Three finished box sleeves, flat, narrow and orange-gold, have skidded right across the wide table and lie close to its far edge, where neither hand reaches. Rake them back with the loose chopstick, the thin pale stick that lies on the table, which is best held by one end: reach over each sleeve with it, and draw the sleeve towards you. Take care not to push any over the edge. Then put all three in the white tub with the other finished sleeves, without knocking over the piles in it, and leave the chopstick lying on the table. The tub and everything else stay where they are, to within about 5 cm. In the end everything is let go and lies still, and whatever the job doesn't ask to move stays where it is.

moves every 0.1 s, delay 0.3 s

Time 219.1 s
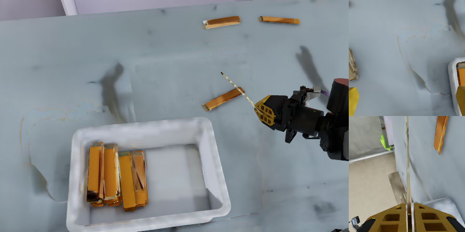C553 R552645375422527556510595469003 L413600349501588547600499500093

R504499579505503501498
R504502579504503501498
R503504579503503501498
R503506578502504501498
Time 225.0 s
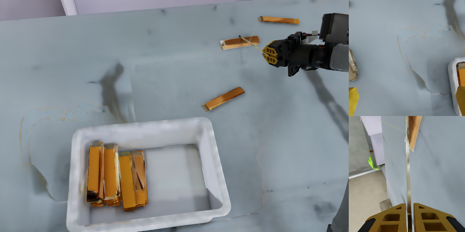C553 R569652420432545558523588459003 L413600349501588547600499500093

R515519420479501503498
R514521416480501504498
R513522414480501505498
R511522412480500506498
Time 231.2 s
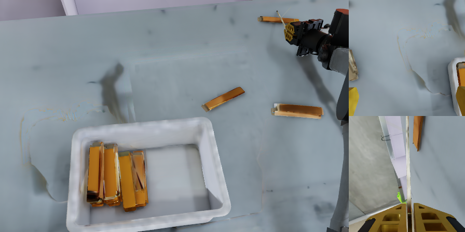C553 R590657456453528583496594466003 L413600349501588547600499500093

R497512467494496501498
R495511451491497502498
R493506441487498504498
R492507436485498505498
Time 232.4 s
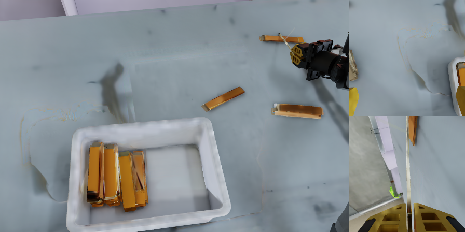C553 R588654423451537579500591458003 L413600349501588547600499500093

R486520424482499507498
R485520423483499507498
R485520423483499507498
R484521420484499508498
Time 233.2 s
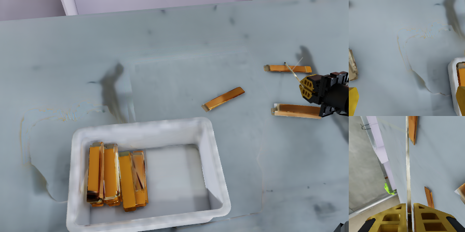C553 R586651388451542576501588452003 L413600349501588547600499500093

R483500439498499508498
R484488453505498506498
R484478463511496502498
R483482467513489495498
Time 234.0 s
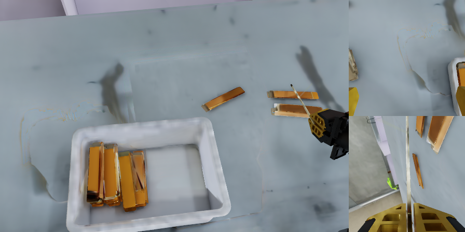C553 R583646362450536579504592461003 L413600349501588547600499500093

R490506473515467459498
R492507476518466454498
R494512478519466451498
R493514480521468449498
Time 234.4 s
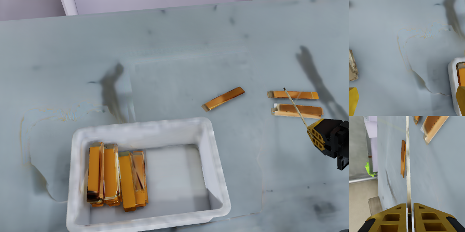C553 R581649356444544570535589471003 L413600349501588547600499500093

R494511483524468448498
R491508487529469448498
R489512486530471449498
R488515488530476456498
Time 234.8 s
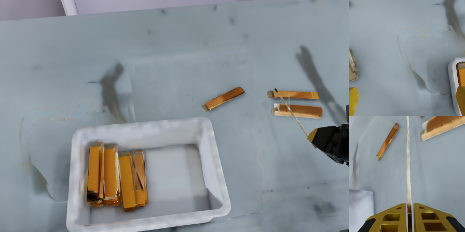C553 R581652352450558564580560509003 L413600349501588547600499500093

R489512494531479461498
R493514499525485472498
R495517501520490481498
R497521501513494489498
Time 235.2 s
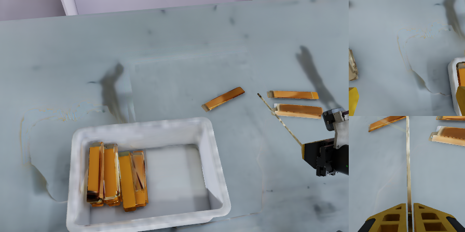C553 R577657347458561567590516541003 L413600349501588547600499500093

R497525499507496494498
R497521498504497497498
R496516497504497498498
R496509497504497498498
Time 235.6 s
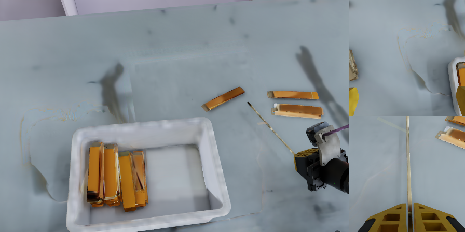C553 R576666346460559570588502548003 L413600349501588547600499500093

R495508495503498499498
R495504495503498499498
R494504494502498499498
R494503493
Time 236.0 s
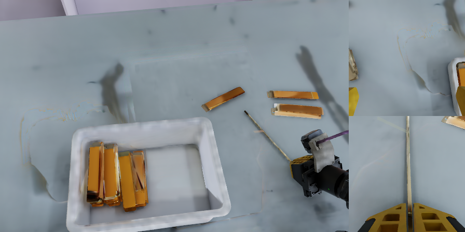C553 R576670346460560569587502549003 L413600349501588547600499500093

R494503493
R494503493
R494503493
R495502493
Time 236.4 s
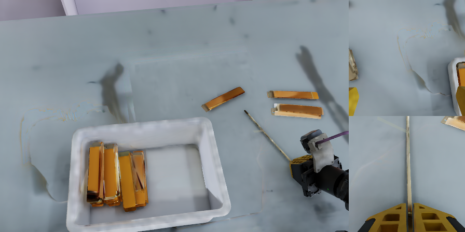C553 R576671347460560570587501549003 L413600349501588547600499500093

R496502494
R497501496
R498501497
R498501498
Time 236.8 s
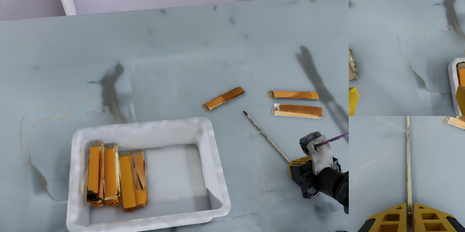C553 R575671345460559570587500549003 L413600349501588547600499500093

R498501498
R498501498
R498501498
R498501498
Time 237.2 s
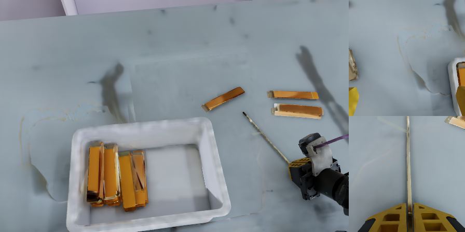C553 R575671345460559570587499550003 L413600349501588547600499500093

hold
hold
hold
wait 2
R500500500500500501540
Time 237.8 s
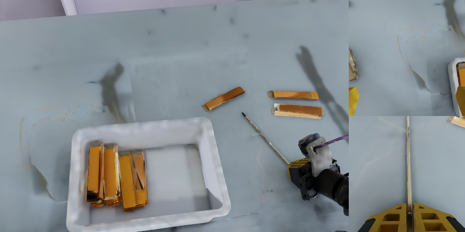C553 R575671345459559570586500550003 L413600349501588547600499500093

R500499500500500501540
R501492501500500500525
R502485503
R503473506501499498500
R506463510501498497500
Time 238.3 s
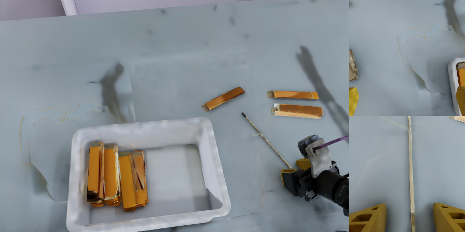C553 R574672344459560569586502550041 L413600349501588547600499500093

R512465520499492490500
R515476525495487484500
R519490530490480478500
R522501531487475474500
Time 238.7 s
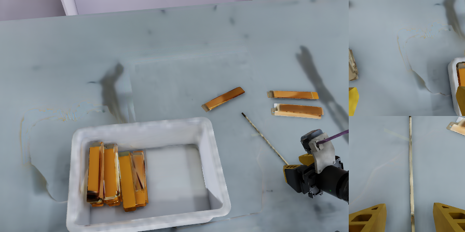C553 R575663346458560568585499553041 L413600349501588547600499500093

R525503532487469472500
R526501531488464472500
R526499529487460475500
R524501525485459478500
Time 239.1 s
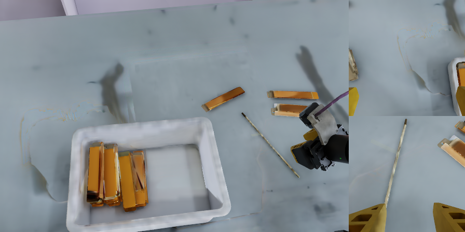C553 R579660356458573554572492568041 L413600349501588547600499500093

R523501526486461482500
R522501527487464485500
R522505532491473489500
R521510536494481492500
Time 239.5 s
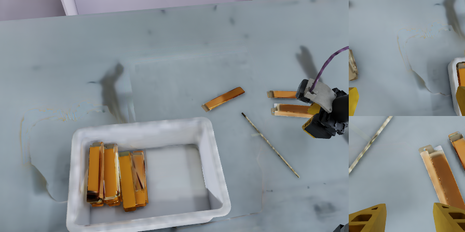C553 R587658373462588529535484592041 L413600349501588547600499500093

R517515525494489495500
R513517516495494497500
R507514504495497498500
R505510501496498499500
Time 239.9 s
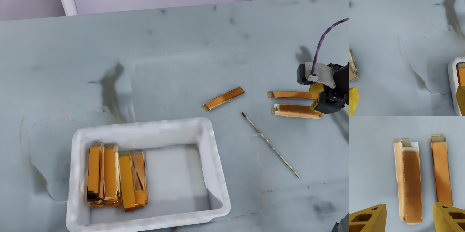C553 R593658387465592519512484598041 L413600349501588547600499500093

R505507501496499499500
R505506501497500499500
R505507501497500499500
R505508500497500499500
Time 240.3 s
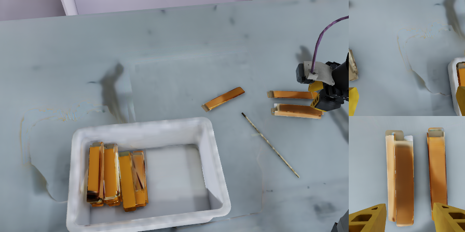C553 R594660388465592517510486599041 L413600349501588547600499500093

R505507500497500499500
R504504500
R503501499
hold
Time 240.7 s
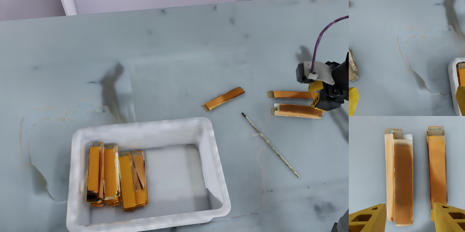C553 R594661389465592515509487599041 L413600349501588547600499500093

hold
hold
R497502500499500500510
R495504500499500500510
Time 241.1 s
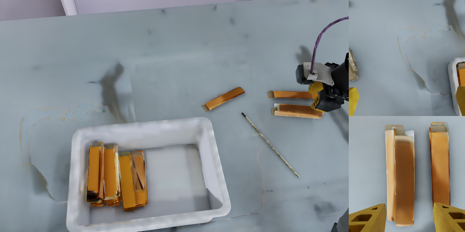C553 R595662388465593514509489599041 L413600349501588547600499500093

R490511500496501501506
R484517499494501502500
R481522499492501503500
R481522499492501503500
R487519499493502502500
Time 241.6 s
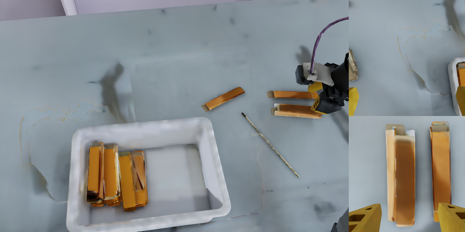C553 R594663388465593512508491599051 L413600349501588547600499500093

R492515500495503501500
R495511501496503501500
R497510501497503501500
R497509502498502501500
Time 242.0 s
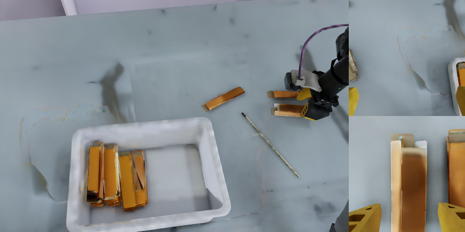C553 R589670387463593504508498600051 L413600349501588547600499500093

R497508501
R497505502
R497503502
R497503502
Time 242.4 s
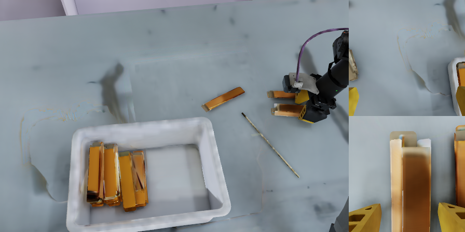C553 R589672387463593503508500600051 L413600349501588547600499500093

R497503502
R497503502
R497503502
R497503502
R498503502
R498503502500500500460
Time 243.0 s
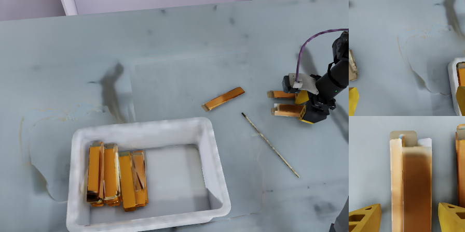C553 R589673387463593502509501600051 L413600349501588547600499500093

R498502502500500500460
R498501501500500500467
R499500500500500500474
R498491500502501499474
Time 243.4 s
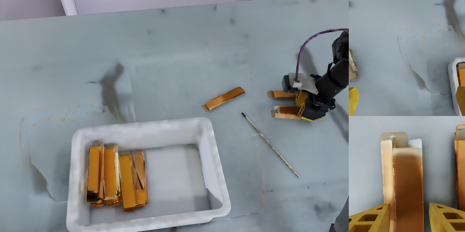C553 R589673387463593503510501600027 L413600349501588547600499500093

R497481499503501498474
R486467491500509495490
R475452482498515492490
R459438472495524488490
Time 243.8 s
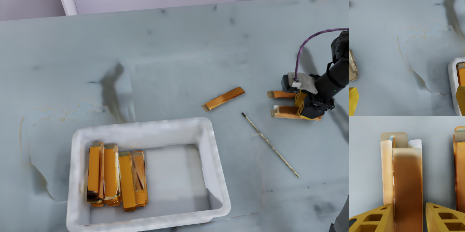C553 R588673388463593503510501599027 L413600349501588547600499500093

R451431467493531486490
R448433459491537485490
R450441452489542485490
R453447452493547485490
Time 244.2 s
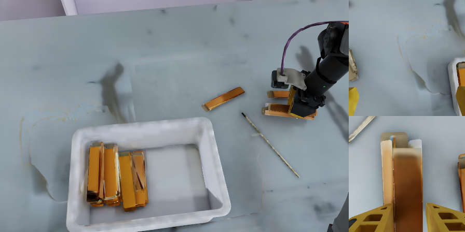C553 R575660382472596504525504597027 L413600349501588547600499500093

R455449455497550486490
R452458459504553489490
R449465463510554492490
R445477462514554496490
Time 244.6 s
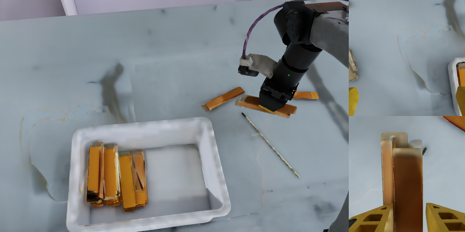C553 R554644370487599504557504582027 L413600349501588547600499500093

R442485462517553500490
R439488465520551506490
R435487471524550512490
R434489480525540519490
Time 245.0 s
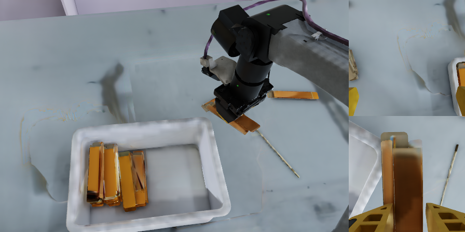C553 R531639353498599512585495553027 L413600349501588547600499500093

R433493485524530524490
R452510498520520522490
R468523508518514520490
R488537513514510515490
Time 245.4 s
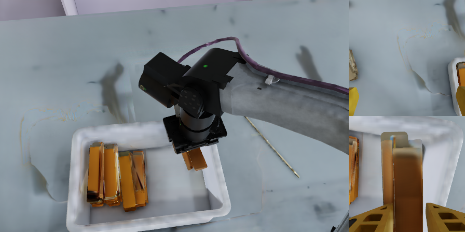C553 R508641337497596527597497523027 L413600349501588547600499500093

R498541514512507511490
R501533513509505507490
R501527512507503503490
R498521514506503501490
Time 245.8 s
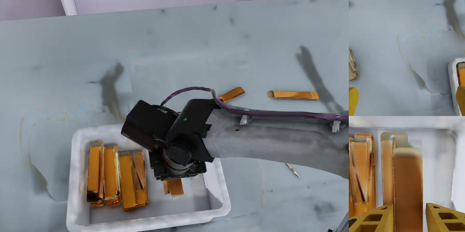C553 R505658333493594533599502515027 L413600349501588547600499500093

R499520513505502498490
R499513513505502498490
R500507512505502499490
R499499512506502501490
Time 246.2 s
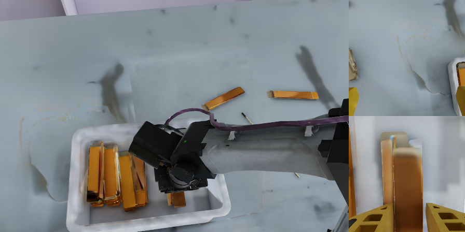C553 R506668333495595532599501514027 L413600349501588547600499500093

R499496512506502502490
R499495512506502501490
R499495512506502501490
R499495512506502501490
